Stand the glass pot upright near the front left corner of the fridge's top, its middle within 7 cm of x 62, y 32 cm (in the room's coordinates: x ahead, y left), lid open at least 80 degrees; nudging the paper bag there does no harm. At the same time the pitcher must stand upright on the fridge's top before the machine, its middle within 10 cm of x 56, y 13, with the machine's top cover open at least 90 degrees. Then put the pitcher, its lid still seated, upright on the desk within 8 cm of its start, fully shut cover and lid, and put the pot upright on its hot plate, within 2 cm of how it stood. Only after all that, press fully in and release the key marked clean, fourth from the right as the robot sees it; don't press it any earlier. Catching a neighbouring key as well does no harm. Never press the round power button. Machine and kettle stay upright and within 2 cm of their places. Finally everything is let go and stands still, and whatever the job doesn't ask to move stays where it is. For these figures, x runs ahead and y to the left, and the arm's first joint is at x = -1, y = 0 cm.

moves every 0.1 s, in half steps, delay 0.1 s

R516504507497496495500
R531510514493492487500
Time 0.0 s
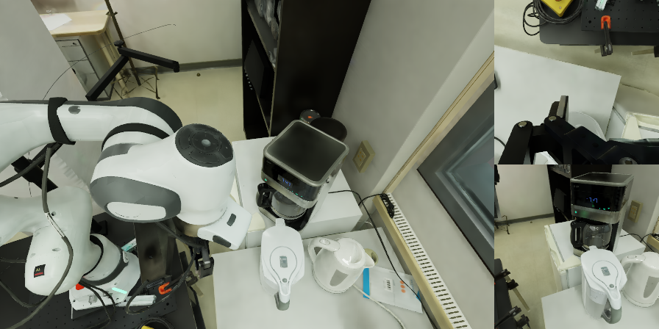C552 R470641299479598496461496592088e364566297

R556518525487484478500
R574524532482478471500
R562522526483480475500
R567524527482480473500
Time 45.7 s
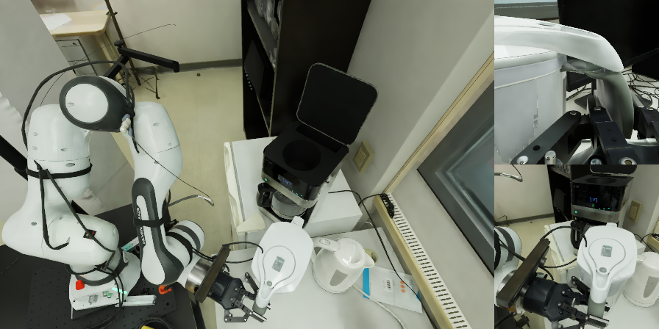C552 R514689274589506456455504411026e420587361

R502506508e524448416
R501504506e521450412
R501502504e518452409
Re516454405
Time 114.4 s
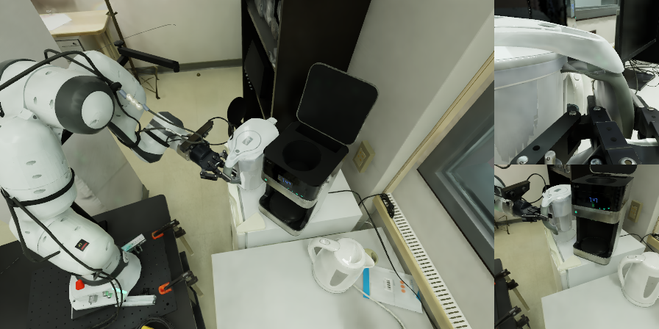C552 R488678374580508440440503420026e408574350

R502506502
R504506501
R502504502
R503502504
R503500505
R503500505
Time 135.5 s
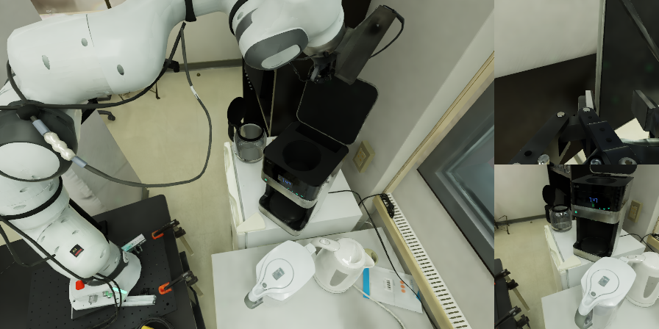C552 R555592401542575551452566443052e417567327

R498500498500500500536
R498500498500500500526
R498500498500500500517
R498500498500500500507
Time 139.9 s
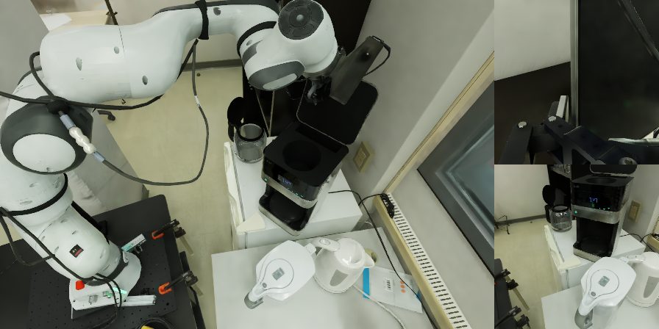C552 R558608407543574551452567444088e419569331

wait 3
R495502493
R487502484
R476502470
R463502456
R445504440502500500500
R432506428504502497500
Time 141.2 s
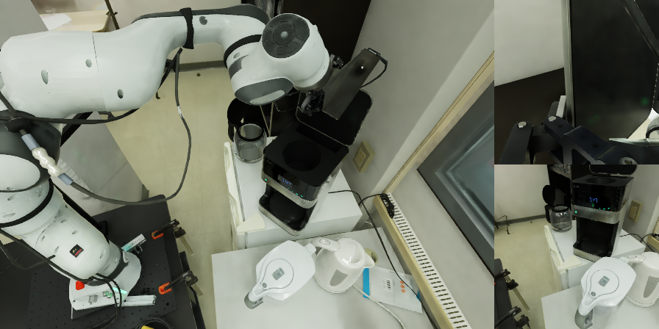C552 R552608392547571553451570449088e410564318

R396530421517500494500
R400540426519500494500
R404560438515500495500
R410576447514498497500
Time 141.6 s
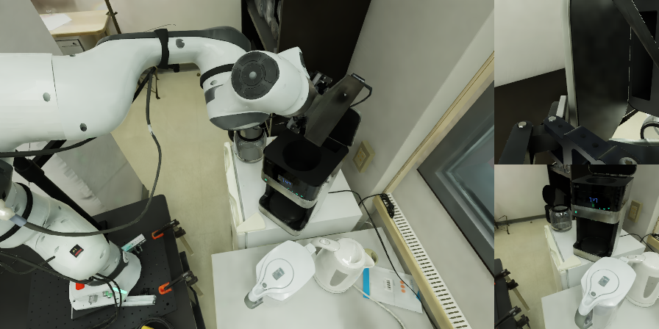C552 R543611380551565556452576456088e402562305

R428564467510498498500
R438568476508496498500
R445572478508496498500
R447578478506496499500
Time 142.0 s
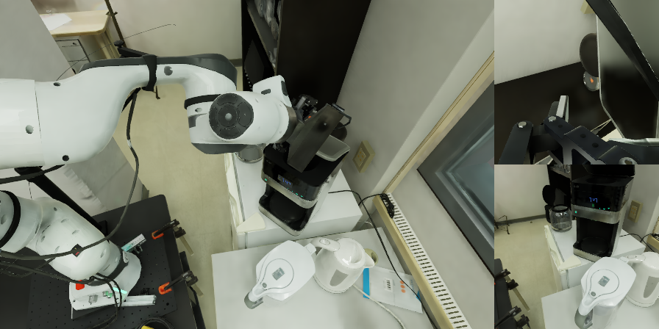C552 R537620375552563558453577458088e397562297

R447580478506496501500
R442562473506496501500
R439544469506496501500
R428522466507496503500e459522408
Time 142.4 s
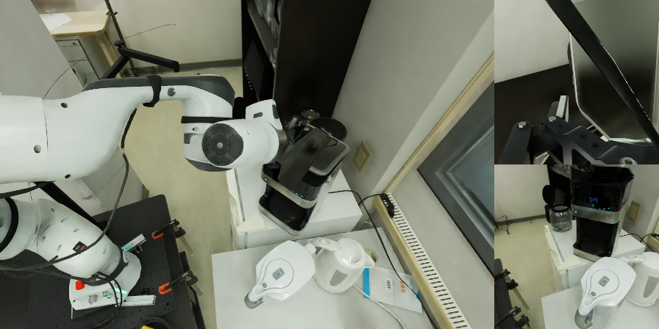C552 R534630370552563557452577458088e397563293

R419508463507496505500e443524407
R403500477507500513500
R391498493507506523500
R385506529507508533500
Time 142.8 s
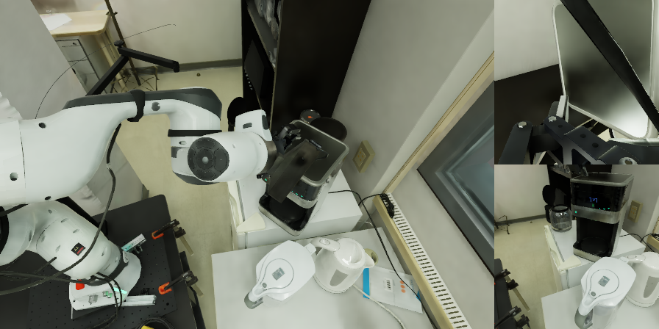C552 R527631365551564558450576459088e391564287

R391514555506508538500
R413520552502508532500
R426530558502510532500
R435534562502512532500e500498508
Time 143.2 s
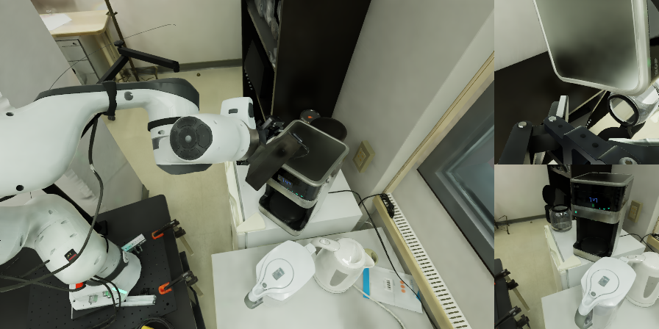C552 R514630374543569558437569465088e384564288

R441540571501512535500e509496516
R455536552499508527500
R457536560499510527500
R458536566500512529500
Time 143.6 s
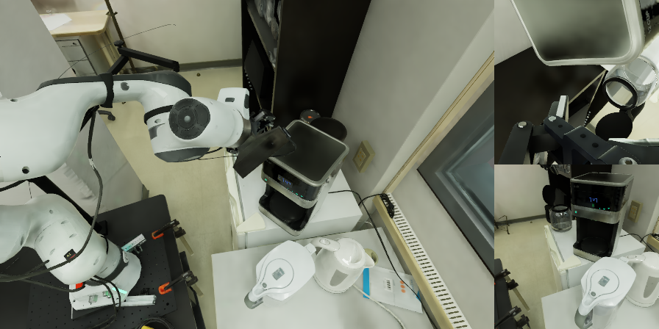C552 R509633382538573557428562469088e384563291

R455536578502514532500
R454540585502518532500
R454542587502520532500
R456542584502520532500
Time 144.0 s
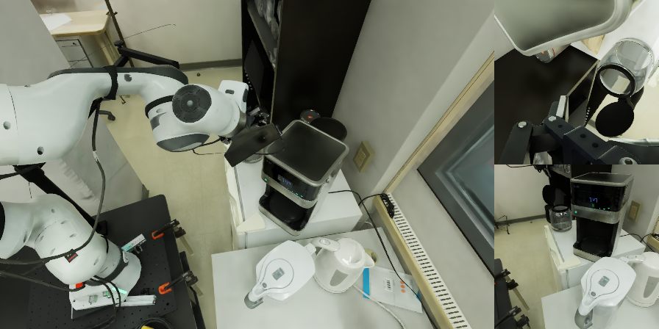C552 R502638395532577555417551476088e387562297

R457544582504522532500
R457546582506524529500
R460546577506524527500
R460548577507528525500
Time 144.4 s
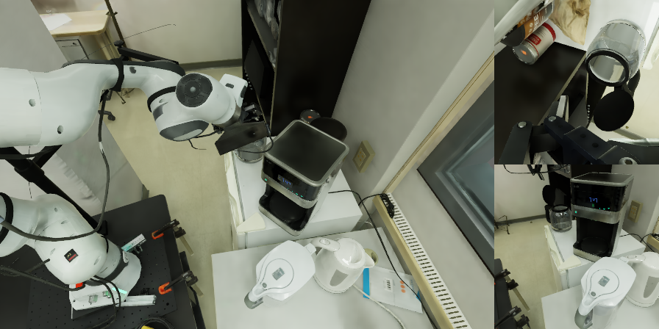C552 R497644405526580554410540485088e390561303

R462550577507530523500
R466550572506530521500
R466552572506532521500
R466554572508534521500
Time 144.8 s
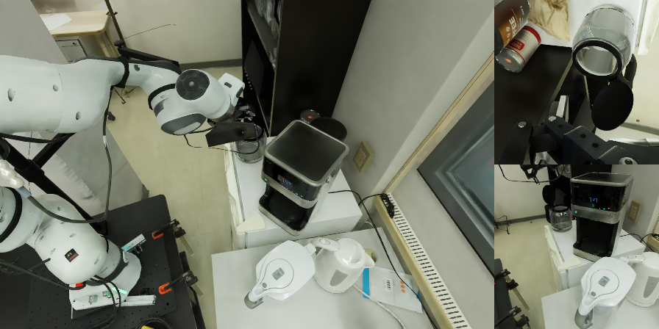C552 R491652417524582552404528500088e394561310

R467552568508534519500
R465554570508534519500
R466556572508534519500
R467552568506532519500
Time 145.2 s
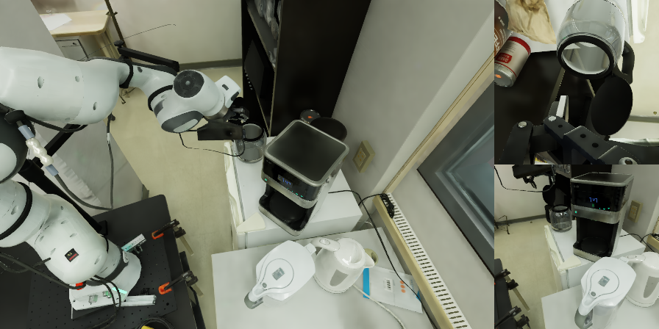C552 R485660427524583551403518516088e398562318

R469554567506532517500
R472550563505530515500
R475544556505528513500
R475538550504524511500
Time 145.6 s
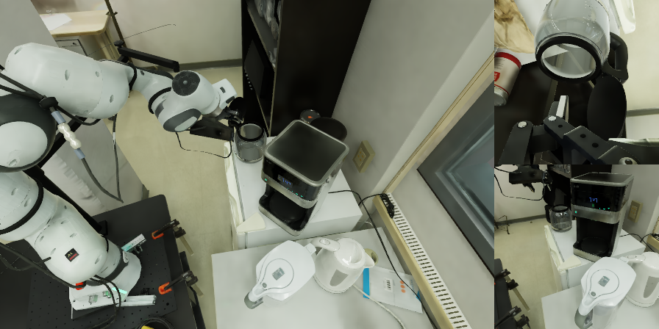C552 R481668436523584550405508531088e402563325

R484524534503516505500
R485518527503512504500
R486514523503510504500
R484514524501510504500
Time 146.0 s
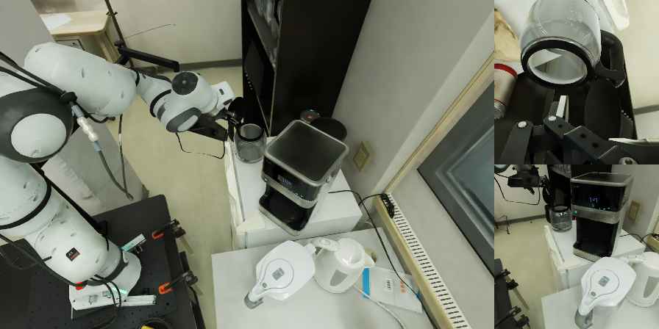C552 R479672440523584549408503538088e404564329

R484512522501510504500
R484512522500510502500
R487512519502508502500
R487512517502508502500
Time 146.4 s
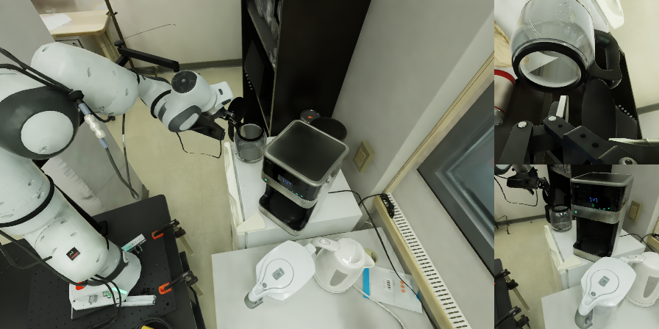C552 R478674443523584548409501542088e405565331

R489512515502508502500
R492508510
R493506505
R495502503
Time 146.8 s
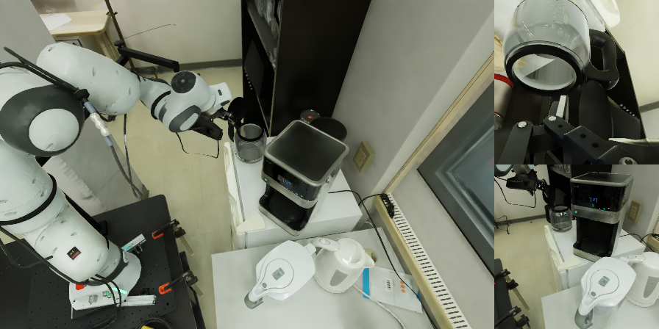C552 R477675445523584549410499544088e406566332

R496500501
R496500501
R494500501
R494500501
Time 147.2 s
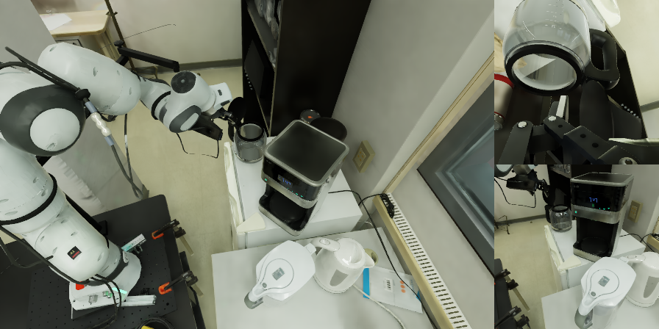C552 R477675445523584549411499545088e406566333

R494502499
R497502496
R499502494
R498502492
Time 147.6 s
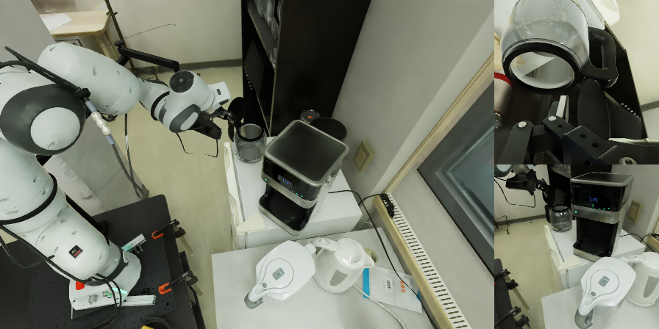C552 R476675445524584549411499545088e406566333

R499502494
R497500495
R497498496
R498496498
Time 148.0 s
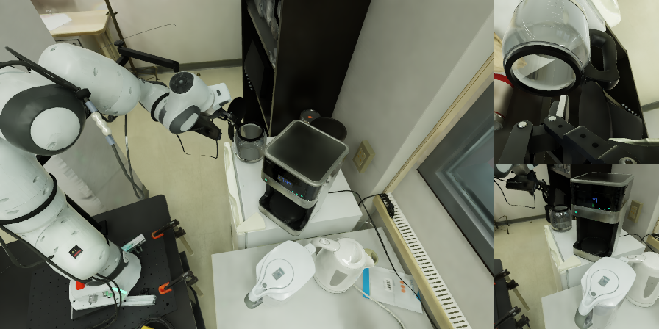C552 R476676445524584548411500545088e406566333

R498496498
R498496498
R506500509500500500460
R512504520500500500460
R526512540500500500460
R540520559500500500465
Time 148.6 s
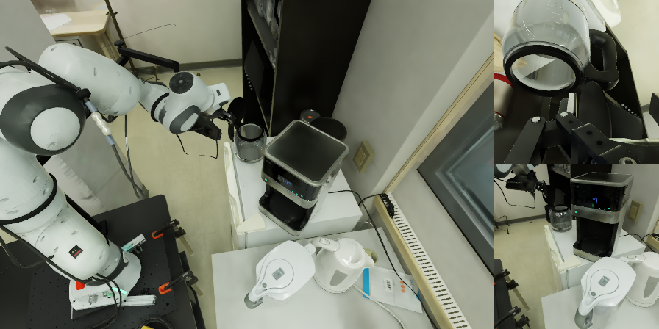C552 R477676445524584548411500545063e407566334

R555526552500502502475
R565530538498502502485
R569534507500504502495
R569534480500506500500
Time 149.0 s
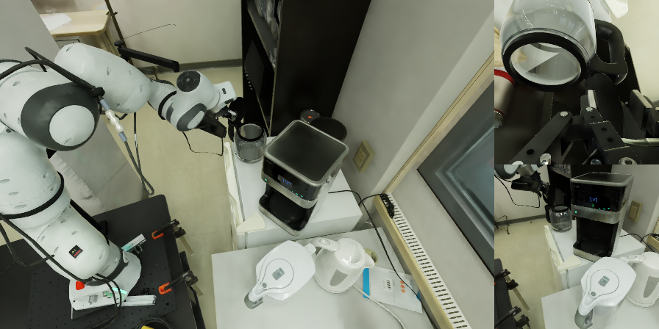C552 R483678449525584548411500547038e410568338

R547532458502508500500
R522528447504510499500
R482528442506510499500
R453526440505508497500
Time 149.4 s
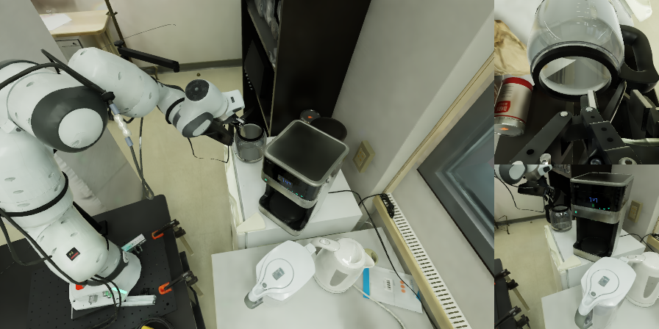C552 R489683442529583548415499553038e412569339

R439536469505508497500
R434544499505508495500
R441548520505510497500
R449558539505512497500
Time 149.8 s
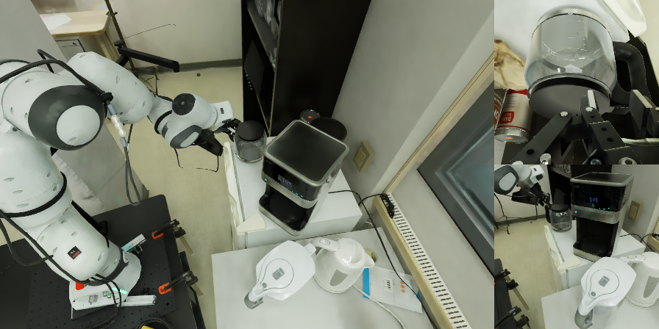C552 R480688440533581549417500555038e410570341

R460564547505512497500
R471566549505512497500
R483562546504512497500
R499546537502510498500e490538563
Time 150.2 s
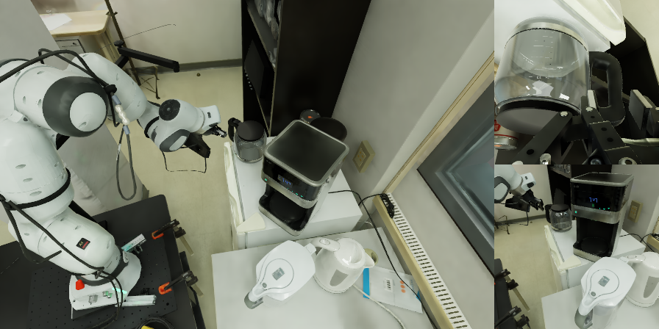C552 R472695445535579550419500558038e408573348

R505538536502510498500
R505530534504508497500
R502528532504508497500
R502530530502506498500
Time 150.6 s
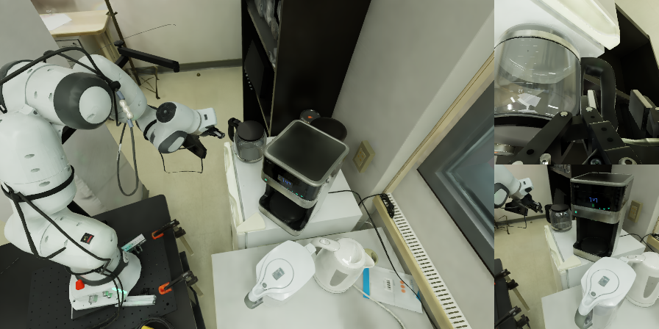C552 R469700449538578550421500561038e406577355

R503528526502506500500
R505526524502506500500
R504524522502506500500
R502524522502506500500e487526535
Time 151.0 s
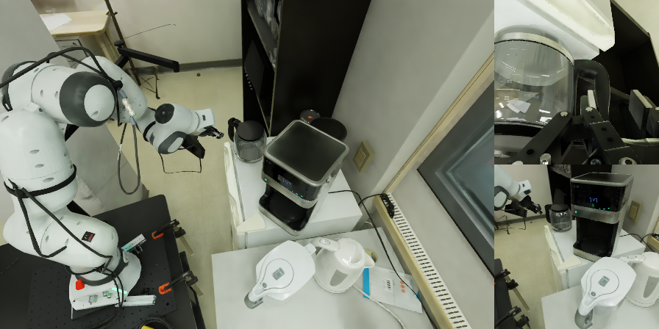C552 R468702451539578550421500562038e405578358

R502524522502506500500e486524533
R504520520
R507516515
R511512512
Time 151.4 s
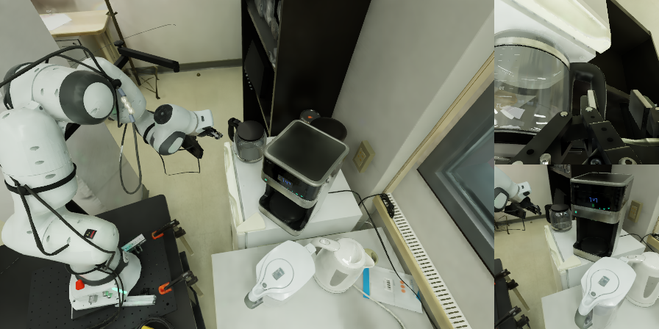C552 R467704452539577550423499563038e403580360

R513510512
R513510512
R510510510
R505510507
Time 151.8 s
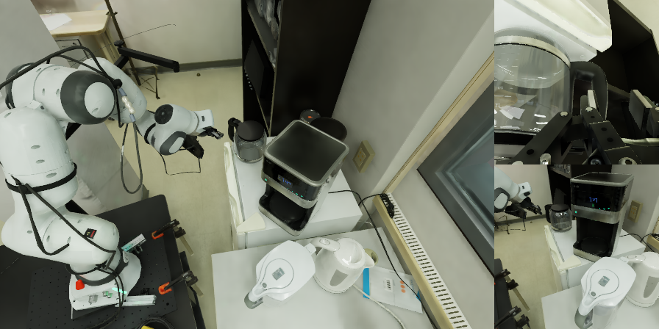C552 R468704453540577550423499564038e403581361

R501508504
hold
hold
R498496498
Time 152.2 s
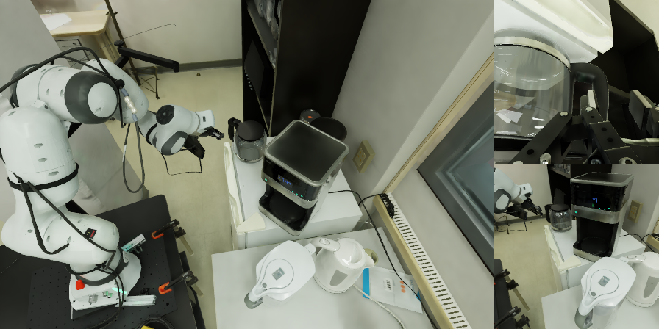C552 R469706454540577549423499564038e403582363

R500496498
R500496498
R500496498
R500496498
R500496498
R498496498
R498496498
R508504509502502498500
R516512517
R530526537507504495500
R542542549509504492500
R539544543507504493500
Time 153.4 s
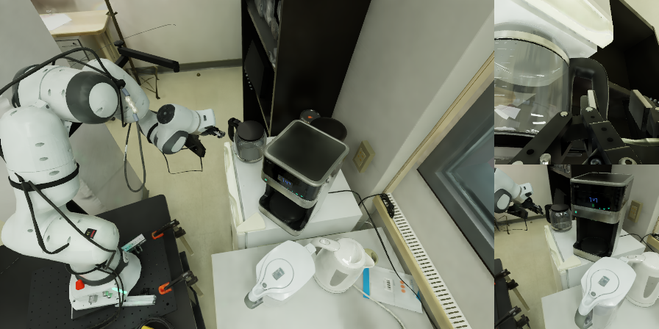C552 R470705456542576551424499564038e404584364

R542548545507502493500
R540540545505502495500
R535532540505502497500
R532526538505502497500
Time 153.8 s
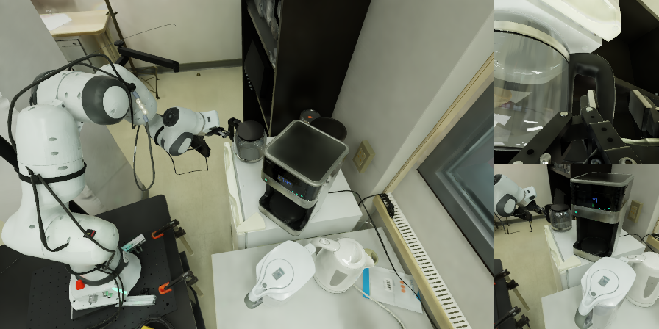C552 R475710461545573552424500565038e406590370

R529522533
R526520529
R524520526504500497500
R518518519
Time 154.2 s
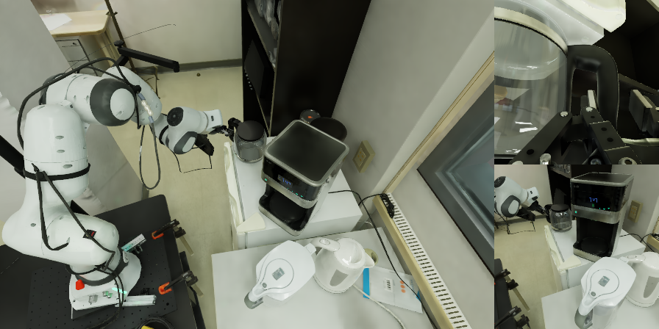C552 R479711466546571553425500566038e407594373

R516520517
R518520517
R520518518
R520518516
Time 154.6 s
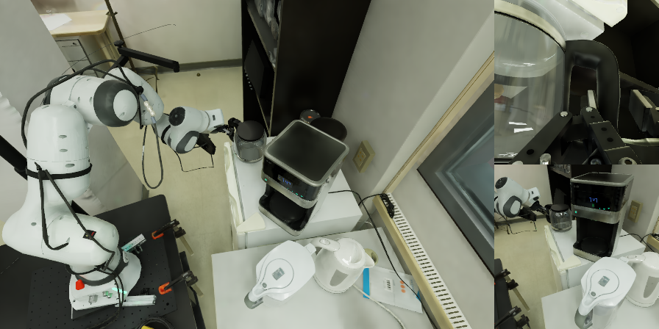C552 R480711468547571553425500566038e408595374

R516518511
R512520508
R509520504
R507518505
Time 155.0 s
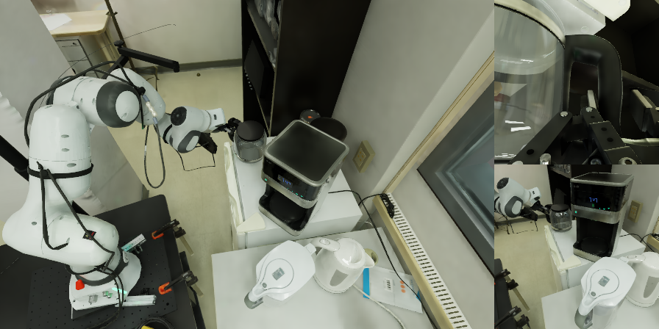C552 R481711469547570554425500566038e408596374

R507518503
R507516503
R507516503
R503512504
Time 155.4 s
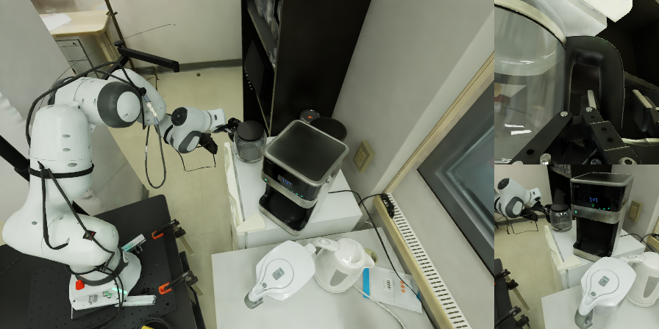C552 R482712469547570553425501566038e408597375

R500508502
R496502503
hold
hold
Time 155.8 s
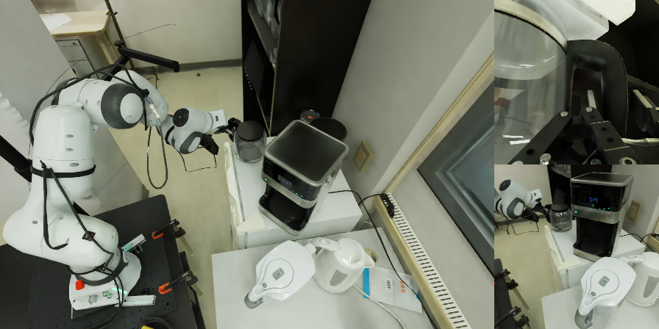C552 R482714469547570553425500566038e409598375

hold
hold
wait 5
R499498496502500500462
R499498496502500500462
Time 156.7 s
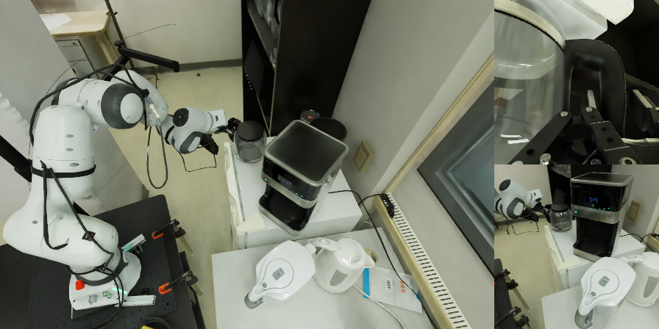C552 R482714470547570554425500566036e409598375

R499498496502500500467
R500496498502500500477
R498496498500498498481
R498496498500498498481
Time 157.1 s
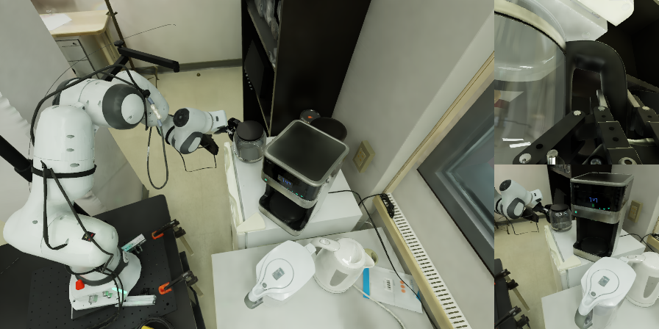C552 R482714470546571554425499566020e410598375

R498496498500498498481
R498496498
R498496498
R498496498
R500496498
R500496498
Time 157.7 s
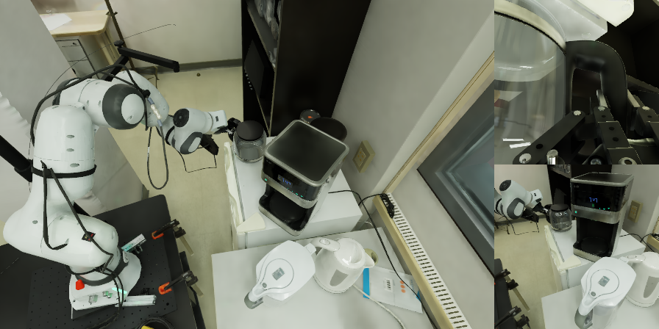C552 R482714470546570554424500566020e410598375

R500496498
R500486498
R500478498
R500462498
R500446498
R495412505502494500490
R494380511502490498490
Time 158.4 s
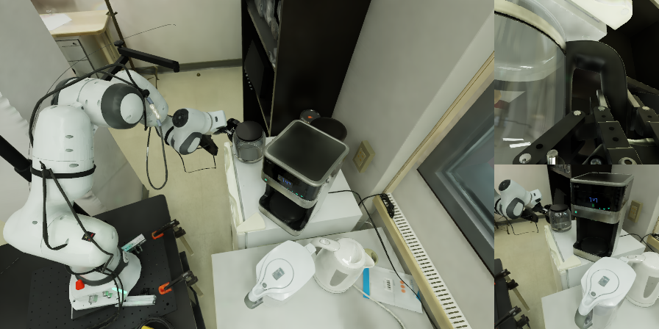C552 R481714468545572553424499565020e410596373

R490336522503482495490
R499346525505484493490
R497326527505480493490
R506360519504484491490
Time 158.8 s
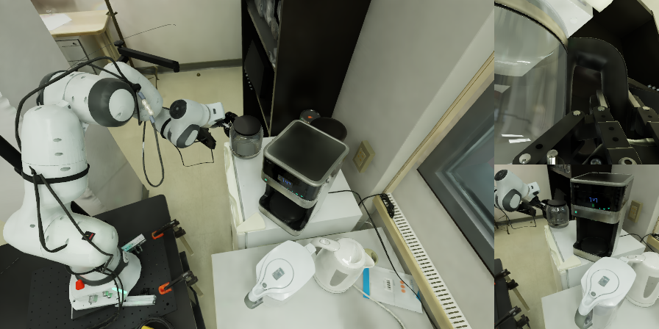C552 R477701470541572556421497561020e408588367

R503348516502480491490
R501330516502476491490
R505354515502480491490
R504332511504478491490
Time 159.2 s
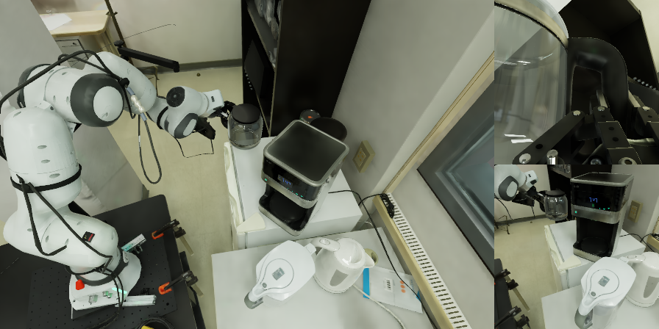C552 R475688471536573558417497555020e407580359

R501320506504474491490
R503348505504478491490
R504334497506476491490
R504324487506476491490
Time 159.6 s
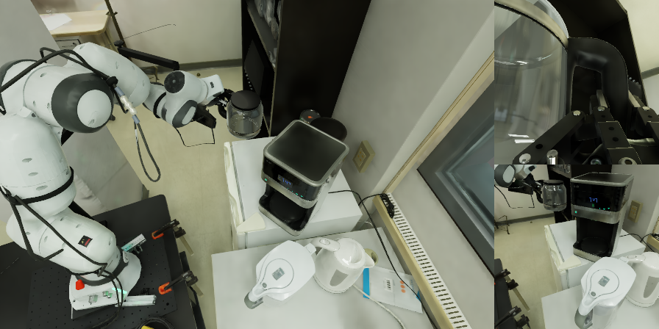C552 R473675471531573561413497548020e408574350

R506352491506480491490
R508348478506480491490e487458407
R509374484506484491490e485468427
R505364473506480491490e464466424
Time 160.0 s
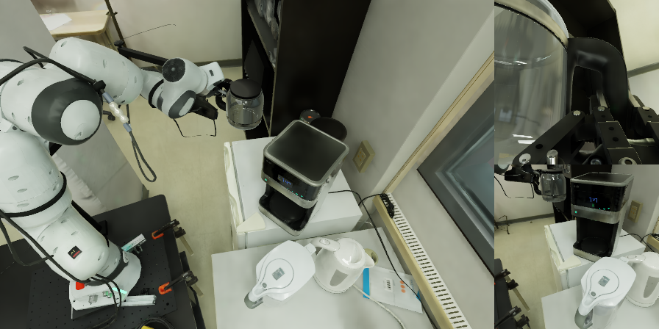C552 R471661468525573564408497539020e408568338

R505356452506478491490
R501346434508474490490
R501362453508480490490
R496372448510480488490
